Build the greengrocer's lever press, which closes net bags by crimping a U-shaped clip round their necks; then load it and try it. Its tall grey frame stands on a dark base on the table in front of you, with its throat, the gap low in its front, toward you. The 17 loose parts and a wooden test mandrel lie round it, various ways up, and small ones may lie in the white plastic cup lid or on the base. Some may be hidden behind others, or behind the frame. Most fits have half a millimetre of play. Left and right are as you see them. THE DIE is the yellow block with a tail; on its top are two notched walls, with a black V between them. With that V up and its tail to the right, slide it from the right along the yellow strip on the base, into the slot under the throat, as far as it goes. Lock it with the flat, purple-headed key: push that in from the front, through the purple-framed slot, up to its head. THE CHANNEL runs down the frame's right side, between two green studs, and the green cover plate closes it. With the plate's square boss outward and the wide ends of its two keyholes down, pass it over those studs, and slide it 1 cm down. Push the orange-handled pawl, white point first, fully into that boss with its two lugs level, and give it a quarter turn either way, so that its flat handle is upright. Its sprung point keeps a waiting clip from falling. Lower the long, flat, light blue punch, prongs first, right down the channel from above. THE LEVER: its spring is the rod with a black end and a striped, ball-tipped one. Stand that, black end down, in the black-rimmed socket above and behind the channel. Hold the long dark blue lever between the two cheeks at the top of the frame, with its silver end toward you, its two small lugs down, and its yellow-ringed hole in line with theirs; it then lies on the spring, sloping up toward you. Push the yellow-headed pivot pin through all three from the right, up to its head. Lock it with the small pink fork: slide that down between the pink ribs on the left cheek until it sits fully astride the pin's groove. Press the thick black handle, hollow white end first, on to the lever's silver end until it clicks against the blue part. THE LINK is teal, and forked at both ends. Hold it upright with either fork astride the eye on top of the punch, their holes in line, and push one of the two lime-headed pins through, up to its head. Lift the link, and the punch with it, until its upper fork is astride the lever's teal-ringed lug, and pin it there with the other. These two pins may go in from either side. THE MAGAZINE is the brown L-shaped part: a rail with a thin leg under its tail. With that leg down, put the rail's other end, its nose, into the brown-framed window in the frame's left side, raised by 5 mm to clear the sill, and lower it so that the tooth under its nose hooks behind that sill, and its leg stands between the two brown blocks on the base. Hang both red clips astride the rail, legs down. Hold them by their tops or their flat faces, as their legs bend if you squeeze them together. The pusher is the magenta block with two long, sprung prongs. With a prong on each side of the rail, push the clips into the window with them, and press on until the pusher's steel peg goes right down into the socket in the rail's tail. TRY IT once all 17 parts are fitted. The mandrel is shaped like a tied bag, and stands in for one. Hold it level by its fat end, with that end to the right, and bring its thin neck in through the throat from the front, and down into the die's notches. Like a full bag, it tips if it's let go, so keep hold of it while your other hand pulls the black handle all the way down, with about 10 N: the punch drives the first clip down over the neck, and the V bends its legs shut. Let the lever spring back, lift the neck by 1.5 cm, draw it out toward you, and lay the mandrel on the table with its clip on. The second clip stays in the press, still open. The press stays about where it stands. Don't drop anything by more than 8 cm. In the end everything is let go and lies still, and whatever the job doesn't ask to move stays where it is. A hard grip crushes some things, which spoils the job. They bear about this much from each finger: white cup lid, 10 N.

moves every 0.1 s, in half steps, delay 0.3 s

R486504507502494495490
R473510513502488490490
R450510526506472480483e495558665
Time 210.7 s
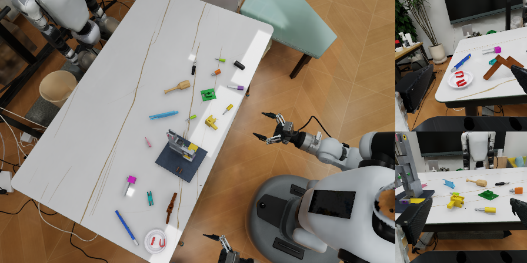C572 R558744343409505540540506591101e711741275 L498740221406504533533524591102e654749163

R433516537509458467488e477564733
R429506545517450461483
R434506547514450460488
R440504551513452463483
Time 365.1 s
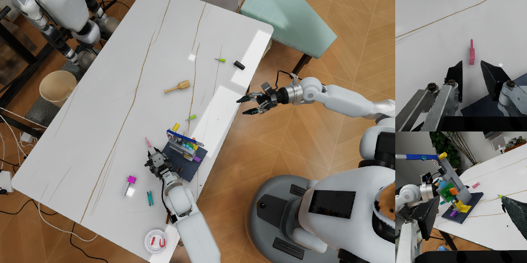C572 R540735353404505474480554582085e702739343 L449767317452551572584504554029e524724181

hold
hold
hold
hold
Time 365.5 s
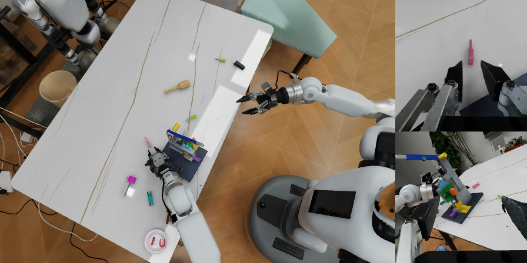C572 R540735353404505474480554582085e702738343 L449767318452551572584504554029e524724181

L492510511502502499500
L486520522504504498500
L480528523
L475524523501500497500
L480516518
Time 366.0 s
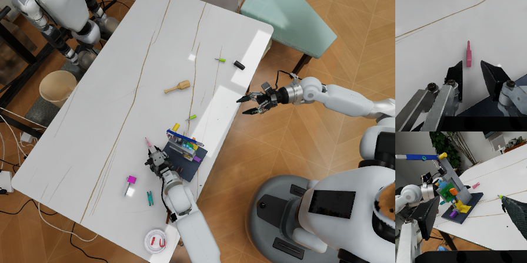C572 R540735353404505474480554582085e702738343 L449769321454550574585502552029e524724184

L482510513
L487506504500500500472
L495500503500500500472
L496500497500498500482
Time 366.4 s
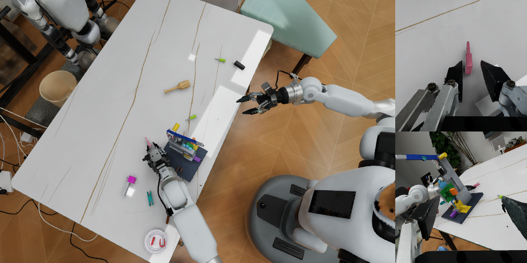C572 R540735353404505474480554582085e702738343 L445773325455550574586501552029e523725189

L499500498500500500494
L500498500500500500494
L499498498500500500494
hold
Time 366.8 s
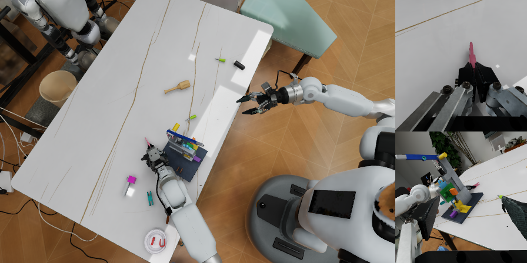C572 R540735353404505474480554582085e702738343 L445773325455550574586501552008e523725190

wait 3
L499482498
L500462500
L503420501487518515494
L507394501474536528494
L510380497465546539494
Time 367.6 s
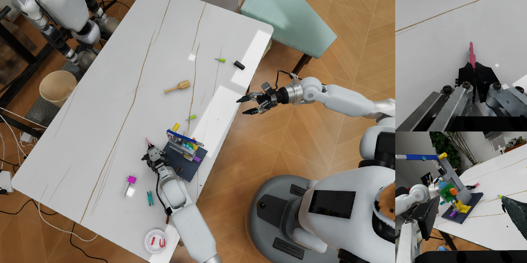C572 R540735353404505474480554582085e702738343 L446769325456551574587504549008e521719189

L522388494460552541494
L530398492457554540494
L526396490457552540494
L526400490458552542494
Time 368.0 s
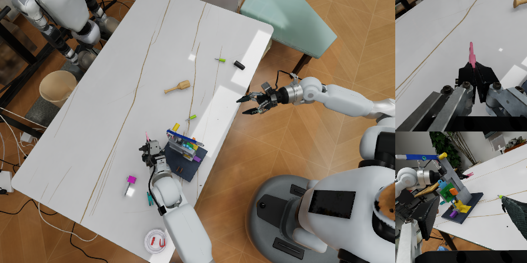C572 R540735353404505474480554582085e702738343 L449749325466559573593532517008e517703189

L531402492460554541494
L533408491457552540494
L531408490458552542494
L533410491460554541494e519420540
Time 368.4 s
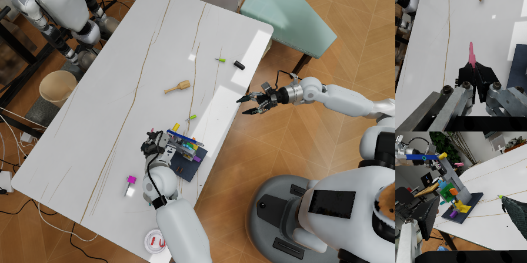C572 R540735353404505474480554582085e702738343 L457727322475573563573557462008e517676194

L532414487460552541494e521430539
L533420491460552541494
L535422494458552542494
L531436492457552540494
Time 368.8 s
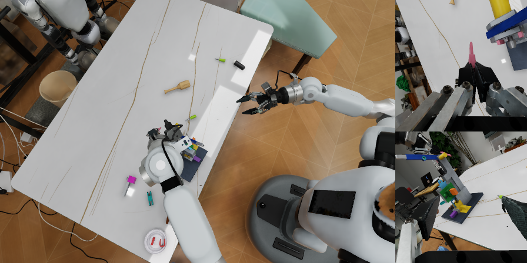C572 R540735353404505474480554582085e702738343 L465710319474583549531555422008e521658201

L530444492457552540494
L525466492459550540494
L527482496461552539494
L521516497466544532494
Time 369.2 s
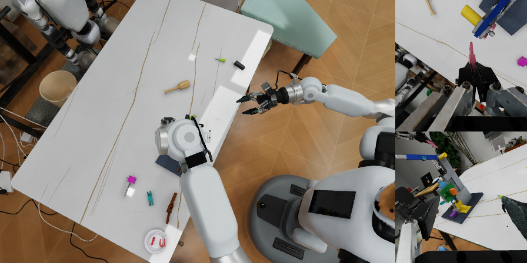C572 R540735353404505474480554582085e702738343 L471698317466587536488534407008e525648207

L515538499473536526494
L509546500484520512494e504494505
L508542503495506503494e502496504
L500518500
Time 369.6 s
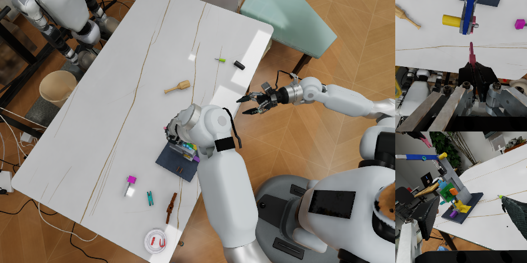C572 R540735353404505474480554582085e702738343 L474700317454585527453503412008e529643210

L503506501
hold
hold
L498502501496500497494
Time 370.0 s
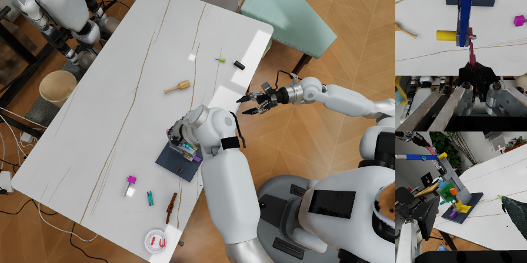C572 R540735353404505474480554582085e702738343 L475703317454585526452501412008e529642210

L498504501
L495506504498500496494
L496512502497500495494
L498510501
L499508498
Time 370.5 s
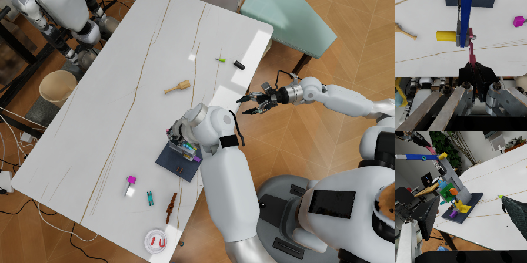C572 R540735353404505474480554582085e702738343 L474704317455586525452501412008e529642211

L502506499
L502508499
L503508501
L504508503e504494505
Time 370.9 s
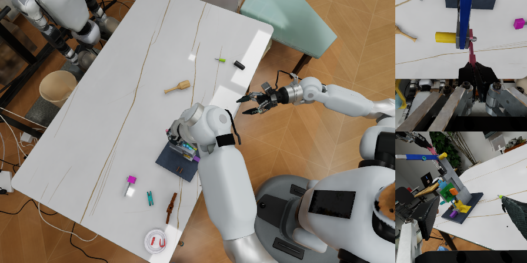C572 R540735353404505474480554582085e702738343 L474705317457587525452501412008e529643212

L504506503e504492505
L504504500
L504504498
L501506497
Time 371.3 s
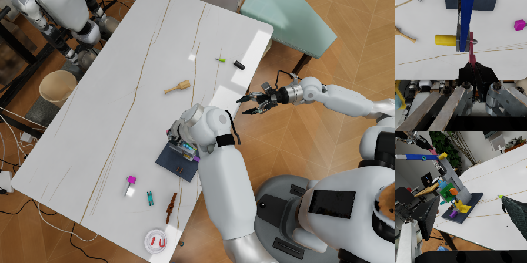C572 R540735353404505474480554582085e702738343 L474707317457587525452501412008e529643212

L501506497
L499506498
L500508500
L501508502
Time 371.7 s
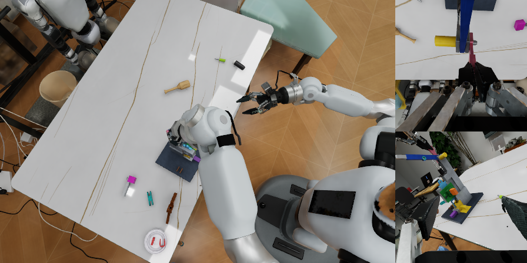C572 R540735353404505474480554582085e702738343 L474707317456586525452501412008e529643212

L501508502
L504506503
L503508501
L502508499
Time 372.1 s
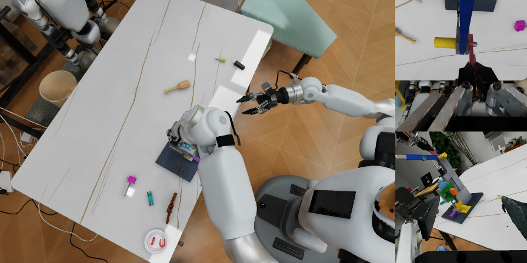C572 R540735353404505474480554582085e702738343 L474708317457587525452501412008e529643212

L502508499
L502508499
L500508500
L500508500
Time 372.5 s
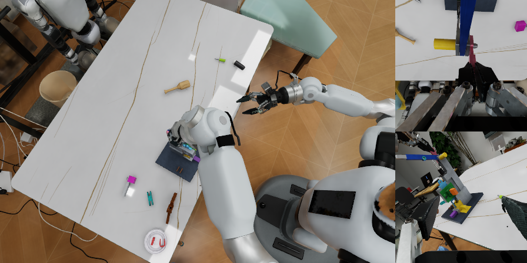C572 R540735353404505474480554582085e702738343 L474709317456587525452501412008e528643212

L500506500
L500506500
L503508501
L503508501
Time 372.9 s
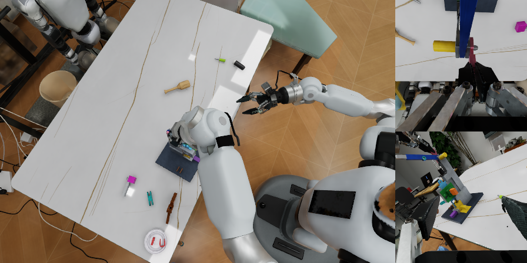C572 R540735353404505474480554582085e702738343 L474710317456587525452501412008e528644212

L503506501
L502506499
L502506499
L500506500
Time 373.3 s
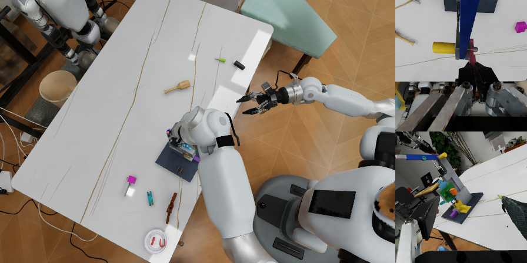C572 R540735353404505474480554582085e702738343 L474711317456587525452501412008e528644212

L502506499
L502506499
L500500500
hold
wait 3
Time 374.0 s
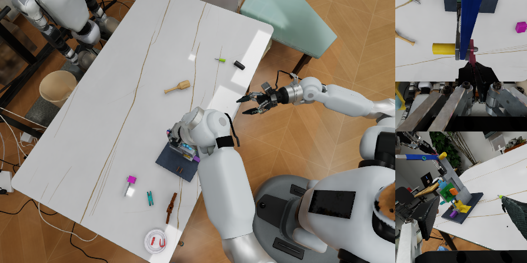C572 R540735353404505474480554582085e702738343 L474711317457587525452501412008e528644212

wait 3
L500500500501500502514
L500500500501500502509
L502500499500500500506
hold
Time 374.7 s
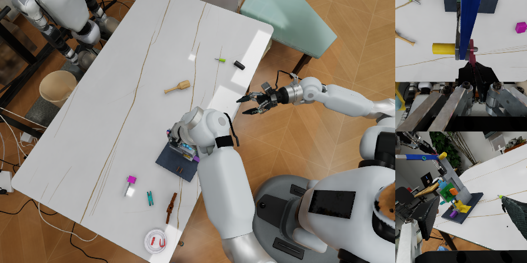C572 R540735353404505474480554582085e702738343 L474711317456587525452501412012e528644212

hold
hold
R497508508511500499492 L506482495
R496516515521502499492 L515466490
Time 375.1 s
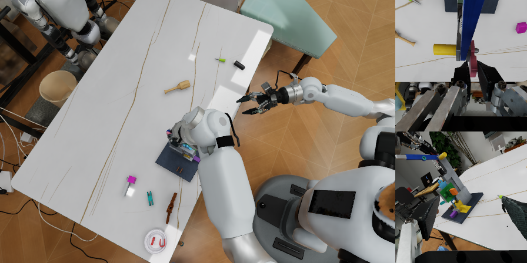C572 R539735353404506474481553583084e702737344 L475711317457587525452501412016e528643210

R496528529545502496486 L534438475506510508500
R499536538564500496490 L550420461511520514500
R502528546572496497486 L560452422518536524514
R505524547573494496491 L566496397522548532514
R505516547575490495486 L564552380519548531524
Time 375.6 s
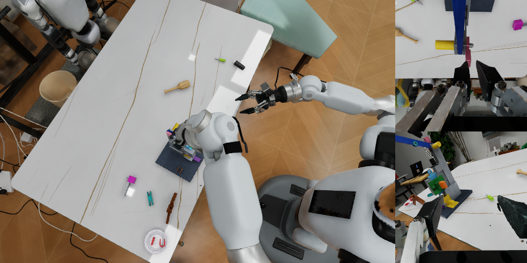C572 R539740358404515478482526595071e702733348 L479700311454583531447502415016e530643197

R506512544575486495490 L565574391518548529516
R506510544575484495486 L554592396513540523524
R505512542574482493490 L545588405511534519516
R504512540574480493494 L537586411512530516524
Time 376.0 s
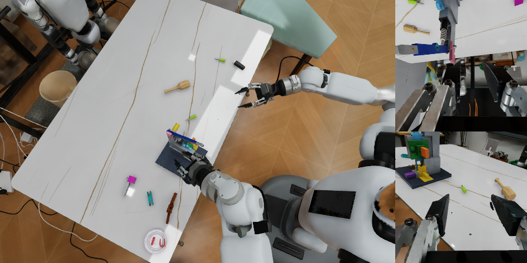C572 R540744369406530484473465590053e701722356 L487704286450561562421498439044e539661153

R505512542572478492500 L526584406512526516516
R508518545572476488500 L523584405511524514524
R508518549571476486500 L519584402510522511517
R511520555569476482500 L515570411506516508510
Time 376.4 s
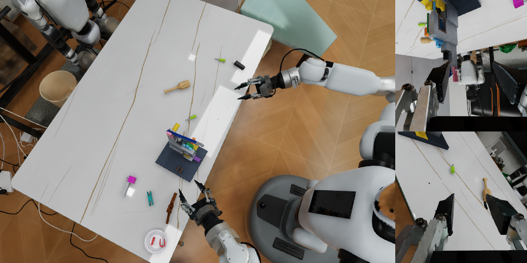C572 R540746376410541489460430559046e700714362 L492718269456549575411491454069e556682129

R512522561570476480500 L507558417505510506500
R516522570569476478500 L504536445504506505500
R518524574568476476500 L500528462e531492492
R522522583567478474500 L502510486e512488497
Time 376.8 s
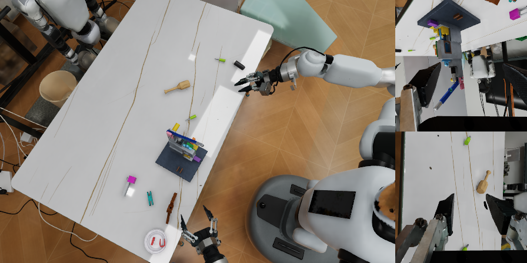C572 R543751388418558500442418501046e696706368 L495733249463541584407486466085e579693117

R524520586568478470500 L499504494
R527516593566480466500
R528514595566480466500
R527518598563480465500
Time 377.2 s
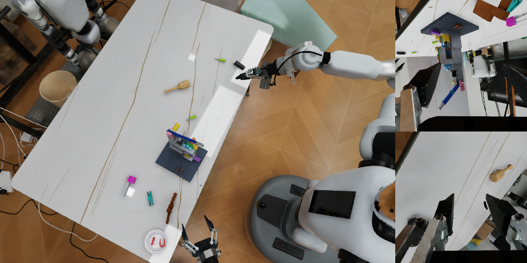C572 R547756403428568517433439458046e692700372 L496736246464541584407486466085e585693116

R525522594558480463500
R511532568537484476500
R498542543518490487500
R498534528508498494500
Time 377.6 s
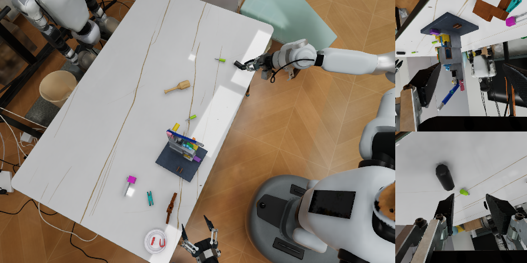C572 R552759423442571540432485428046e687694375 L496736246463541584407486466085e585693116

R495518518
R495508509
R500504504
hold
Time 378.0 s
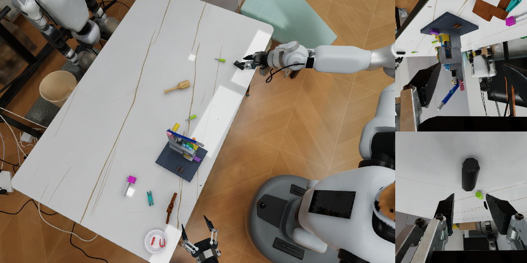C572 R551765429444571544434495425046e682690378 L496736246463540584407486466085e585693116

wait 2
R493516508
R483530515501500502500
R480534518
R484532521
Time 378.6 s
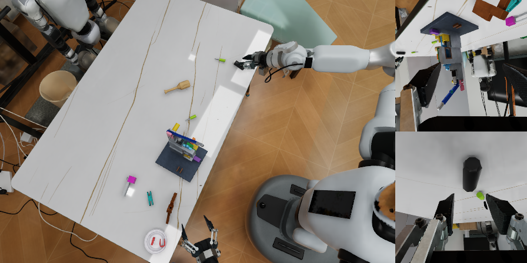C572 R550767430444570544434494425046e680688379 L496736246463540584407486466085e585693116

R485524519
R490520516
R495510509502502499460
R500504504500500500460
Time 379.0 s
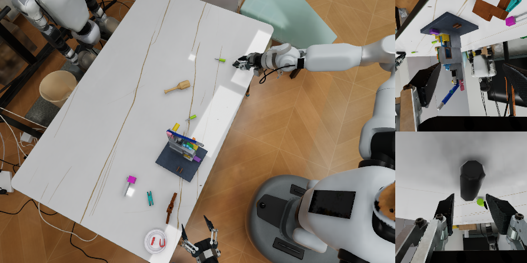C572 R546773433444570544434494425046e674684381 L496736246463540584407486466085e585693116

R501500502500500500466
R504500503500500500478
R503500501500500500478
R503500501500500500478
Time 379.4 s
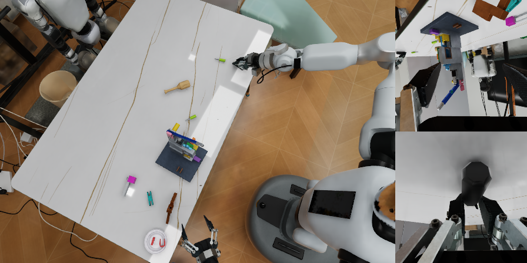C572 R545774433443570544434494425023e671682382 L496736246463540584407486466085e584693116

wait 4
R500492500 L506500517499504503500
R500482500 L512500534498506505500
R497458499503494501490 L528504568493518512500
R494436496504488503490 L542506597488528517500
R490434483504478505490 L549510616484538523500
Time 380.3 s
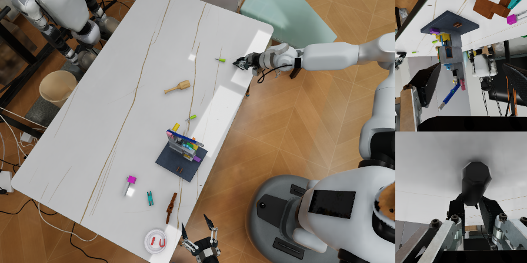C572 R546773433444570544434495425023e673684381 L496735249464540584407484468085e579692117

R485440469507468505490 L547514621481544529500
R481452442508456507490 L537516618481542529500
R476456423511448508490 L527514611484538526500
R469468395511438508490 L514506593488528521500e410500572
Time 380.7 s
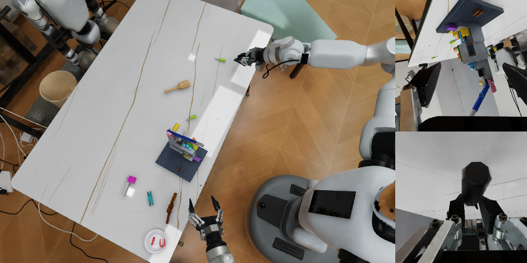C572 R544761428435567534452498412023e681689379 L507738275482546587407463500085e558687128

R463474376512432507490 L507502574492518515500e432510562
R464482369512432507490 L504504549495510507500
R463490367512434506490 L502500532497506504500
R460496366512438506490 L497500512
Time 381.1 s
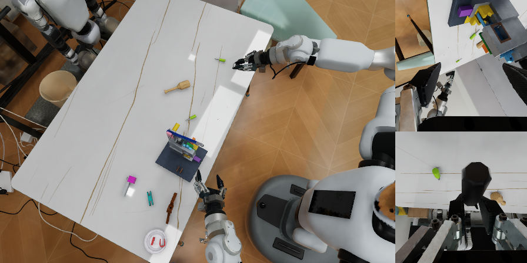C572 R538755405422562506496505400023e684691377 L511739293492551585415452521085e540684140

R461500368512440506490 L497500504
R465506368512440506490
R462506370512442506490
R462506370512444503490
